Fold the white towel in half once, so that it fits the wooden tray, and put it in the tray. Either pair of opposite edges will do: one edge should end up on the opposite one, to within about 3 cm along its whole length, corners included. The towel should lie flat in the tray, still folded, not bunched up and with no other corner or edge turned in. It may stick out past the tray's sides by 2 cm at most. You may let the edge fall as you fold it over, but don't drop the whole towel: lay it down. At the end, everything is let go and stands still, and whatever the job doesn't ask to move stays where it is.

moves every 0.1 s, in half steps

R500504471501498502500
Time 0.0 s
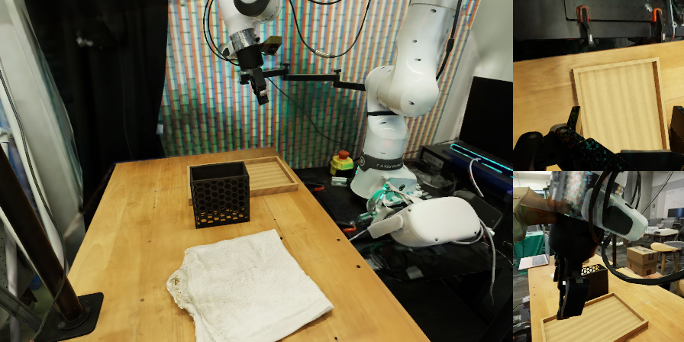C529 R506558463531591474510470405084e594458449

R503508442505496506500
R504514390508494509495
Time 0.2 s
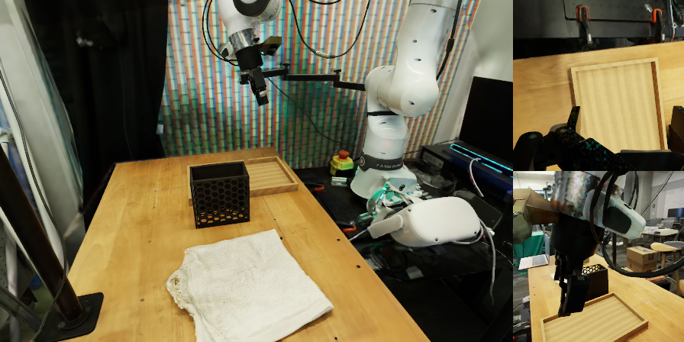C529 R506559460532592476512471405083e595458449

R508520348511494514495
R514522320512494516493
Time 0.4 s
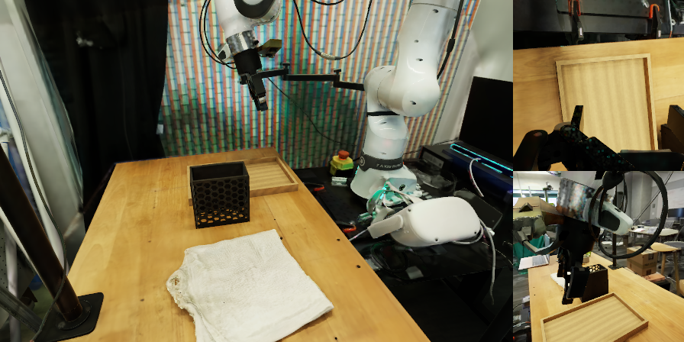C529 R505560449531593480515474405079e596457448

R521522312511494518500
R525522313511494520495
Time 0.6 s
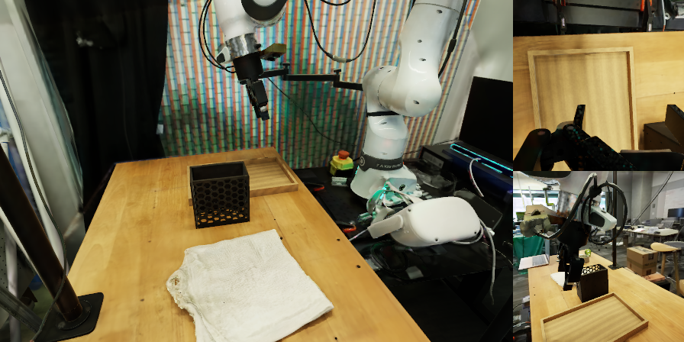C529 R505562434528595484519478404075e599457446

R523524317511494520500
R522524321509496519495
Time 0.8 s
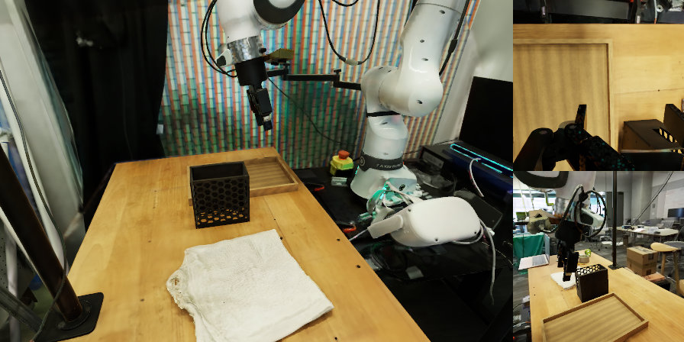C529 R506563420524596488523482404073e601457445

R519526324509496517500
R519526326509496517493
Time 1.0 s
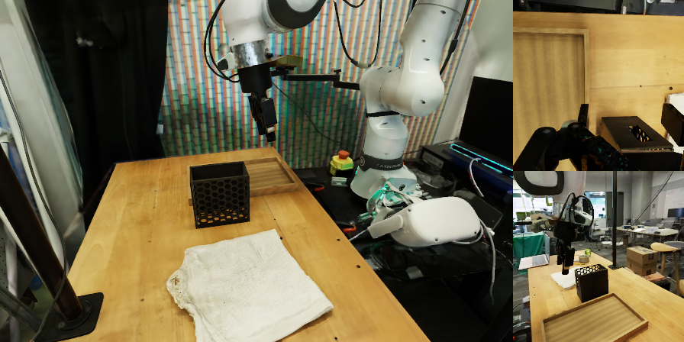C529 R507565407520598491526486404069e602457444

R515526325510494516500
R511528324510494516494
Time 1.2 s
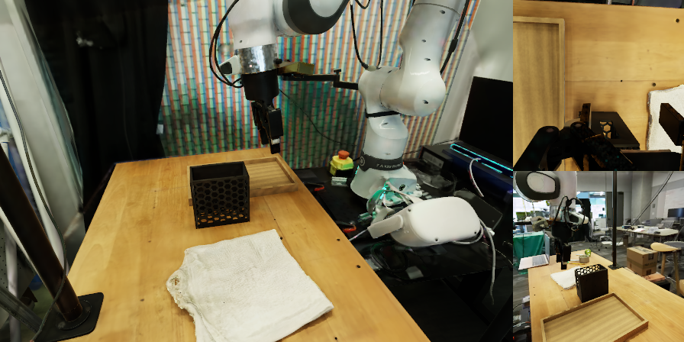C529 R509566394516599495529490405066e601457442

R508530321511494514500
R500528318511494514494
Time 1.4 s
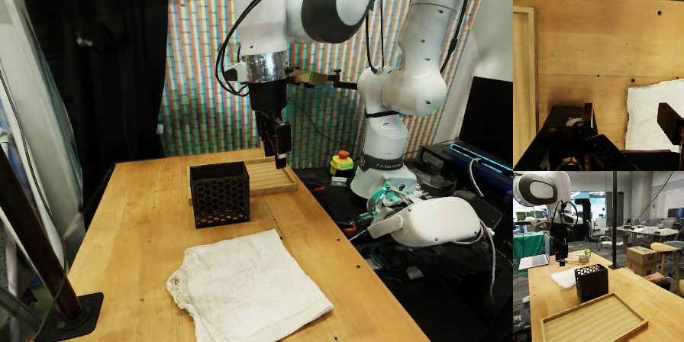C529 R511568380512599497531493405062e598457439

R494528319512494514500
R489528319512492514494
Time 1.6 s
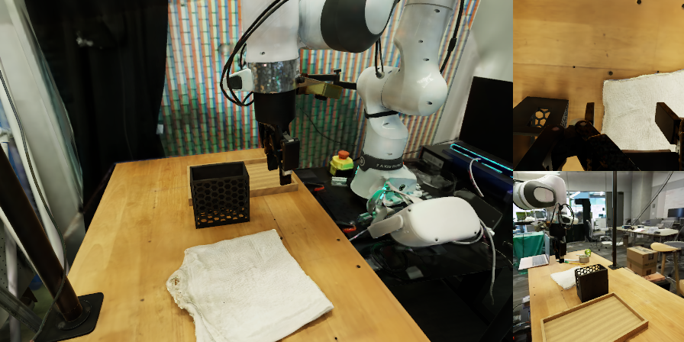C529 R511570367508600500534497406059e594458435

R488530317513492512500
R489530315513492512495
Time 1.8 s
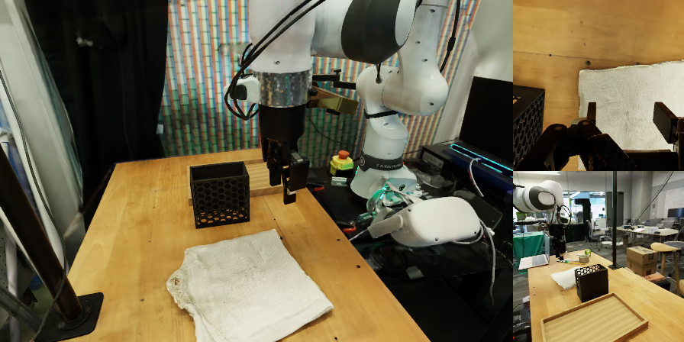C529 R512571354505600504536502407055e587459430

R488532311513494512500
R488532311513494512495
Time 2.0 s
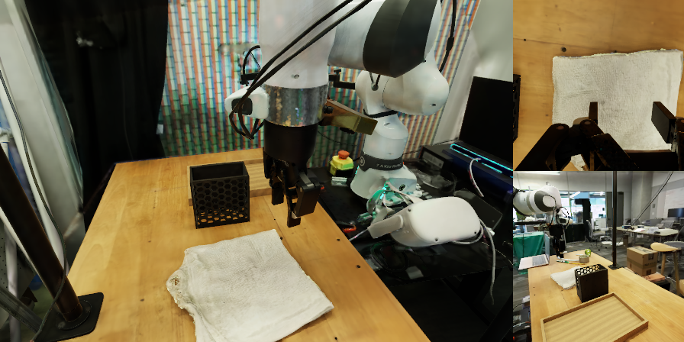C529 R512573344502600506538505408053e582461426

R489532313513494512500
R490528345514496508500
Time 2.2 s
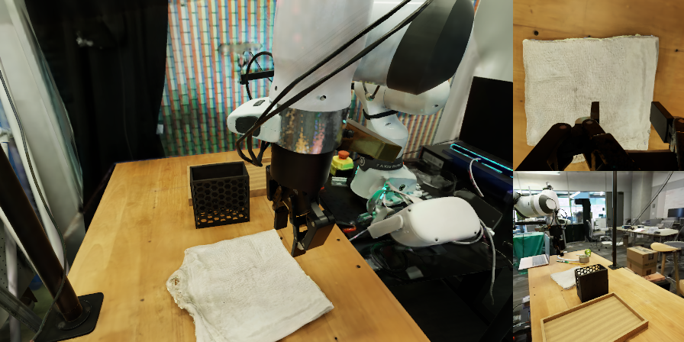C529 R512575327497600509541509409050e573465417

R488522373513498506500
R486514423510500503500
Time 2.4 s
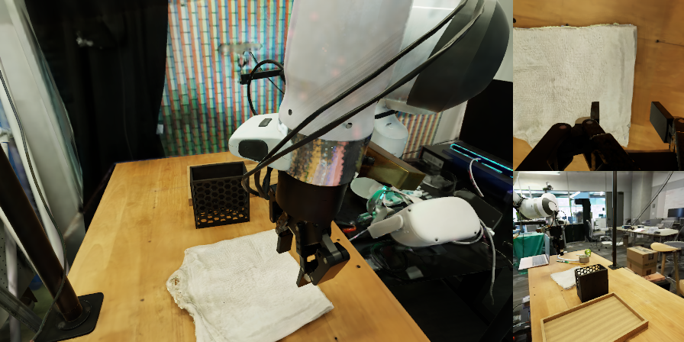C529 R513577318495599511542512410050e568469411

R483506459506502502500
R486500485
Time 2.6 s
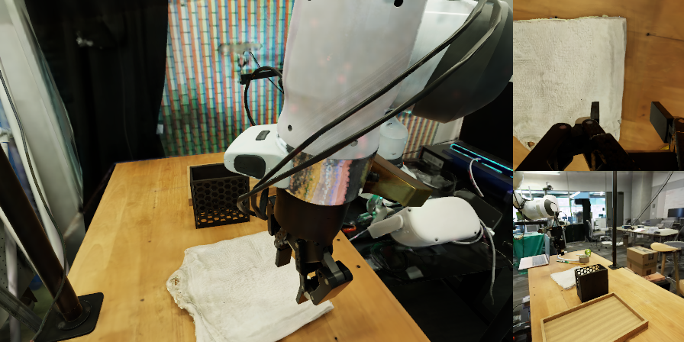C529 R512578314495599511542512410050e566472409

R490496499
R494494505506502502500
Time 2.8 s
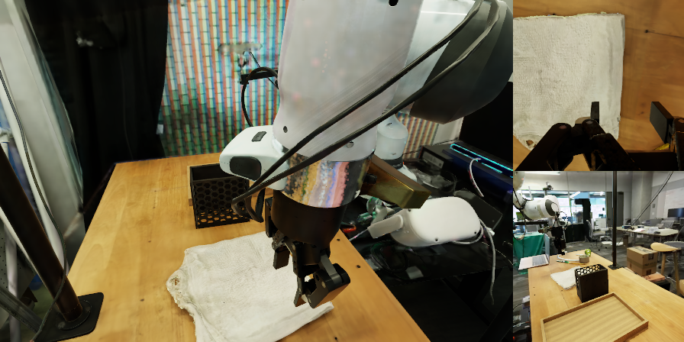C529 R511578314495599511542512410050e565472408

R496496507506502502500
R499498504
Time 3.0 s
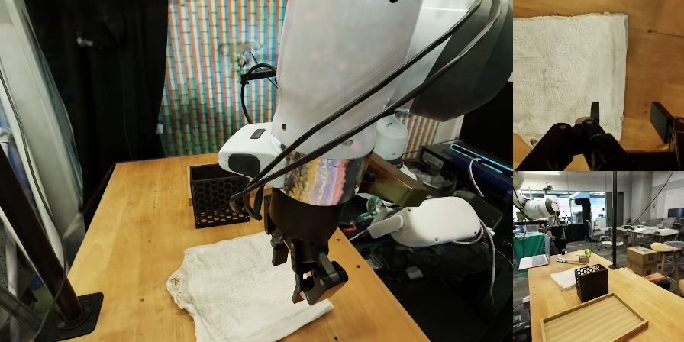C529 R511577315495599512542513410050e565472408

hold
hold
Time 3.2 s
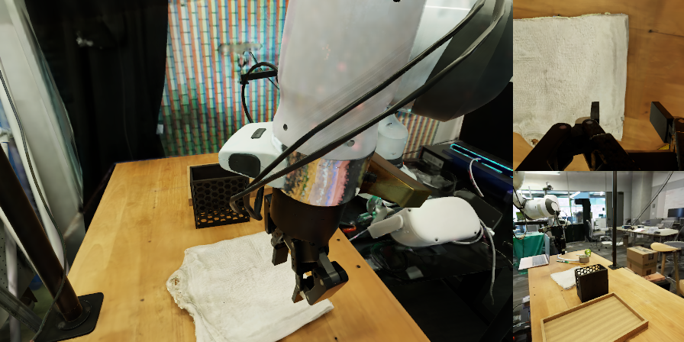C529 R511577315495599513541514410050e565472408

hold
hold
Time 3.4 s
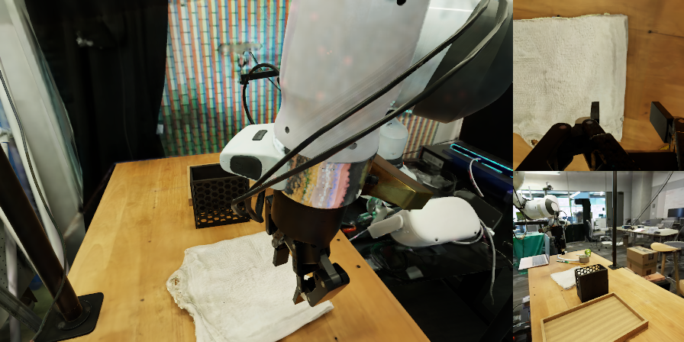C529 R511578314495599513541514410050e565473408

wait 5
R496524501
R490548499
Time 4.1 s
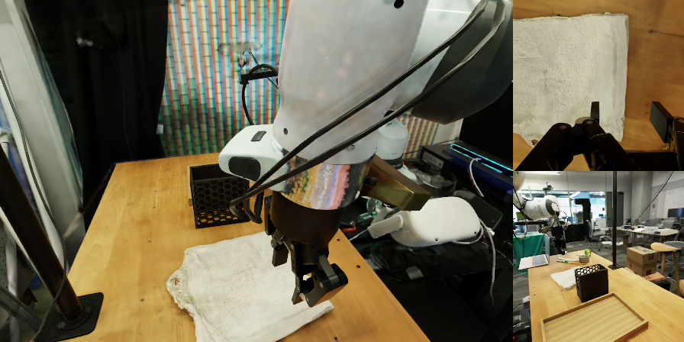C529 R511578315495599514541515410050e565473407

R482584499500498500500
R476614495498496501500
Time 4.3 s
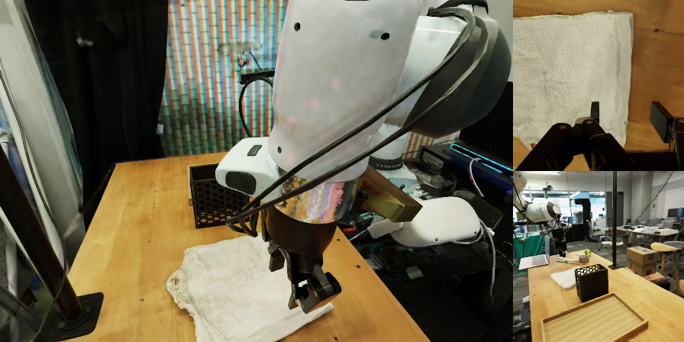C529 R509583315495599515542516410050e563475406

R479622492
R486620492
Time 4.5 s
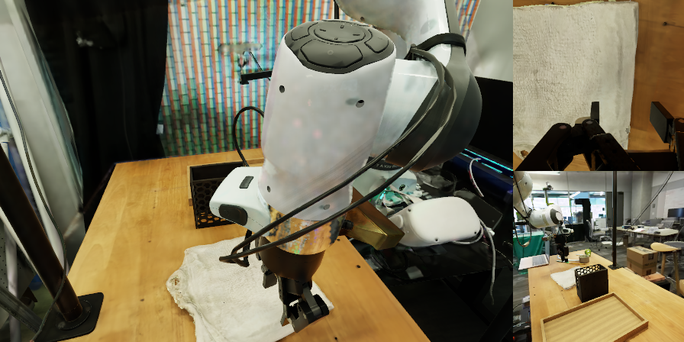C529 R507593315495599515542516411050e560478403

R495600494
R500582494
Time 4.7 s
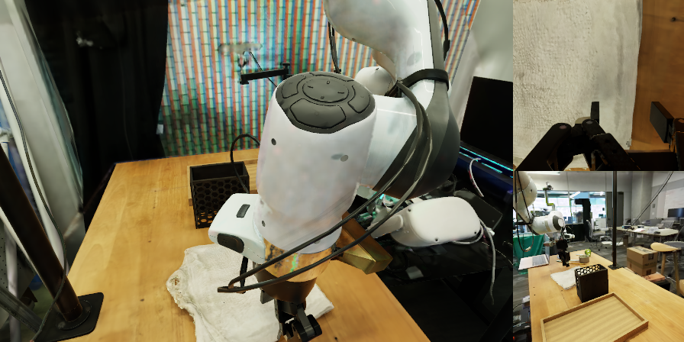C529 R507601315495599515543516411050e558481401

R503558497
R503542497
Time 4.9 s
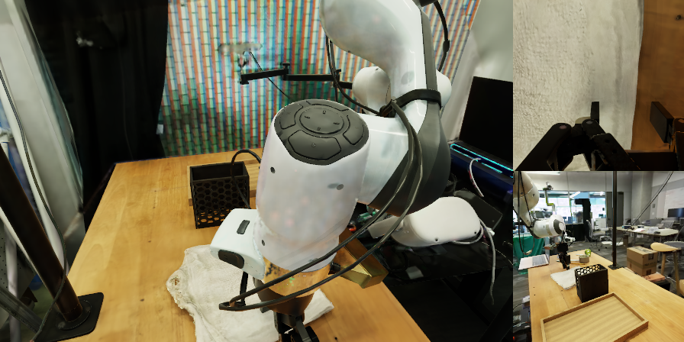C529 R507605315495599515543516411050e556483400

R502530499
R502526499
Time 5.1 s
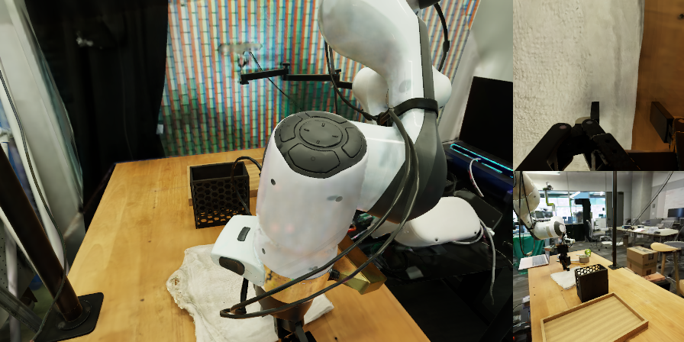C529 R507607314495599515543516411050e556484399

R502524499
R502526499
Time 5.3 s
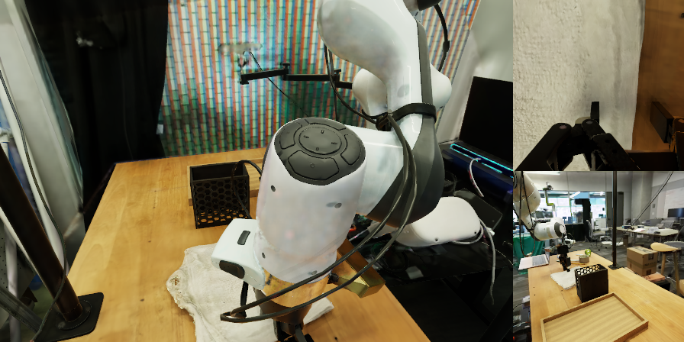C529 R507608314495599515543516411050e556484399

R502520499496500501460
R504514499496500501460
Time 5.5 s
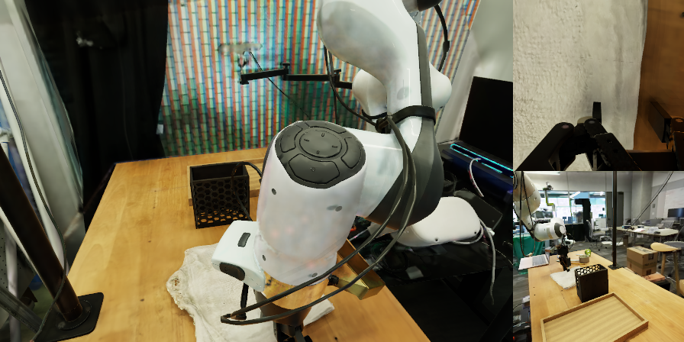C529 R507609314495599515543516411042e556485398

R504514501496500501460
R506516502496500501463
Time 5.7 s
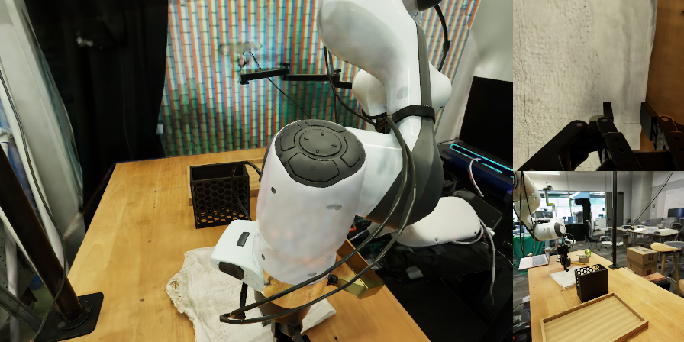C529 R506608314494599515543516411023e556485398

R506516502496500501473
R505520506496500499482
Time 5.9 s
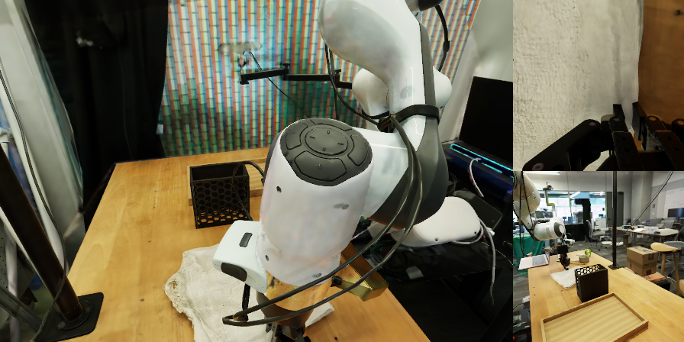C529 R507608313494599514543516411010e556484398

R503520511498502499490
R503520511498500499491
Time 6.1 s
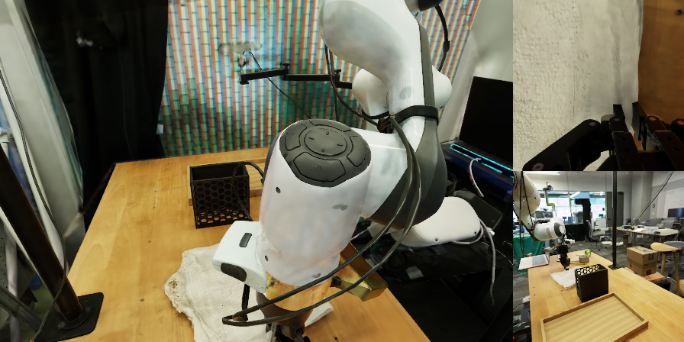C529 R507608313494599514543516411010e556485398

R503518509498500499491
R503518509
R503518509
R503518509
R503488505
R502460501
